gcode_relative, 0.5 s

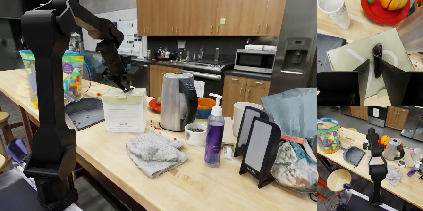R 394 151 169, 45 3 -89, 15 -99 4, 16. Camera -163 -399 362, 78 54 -33, 57 -82 -1

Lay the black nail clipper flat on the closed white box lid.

G91 G1 X0.6 Y0.5 Z0.7 A0.1 B-0.3 C-0.1 S32.8
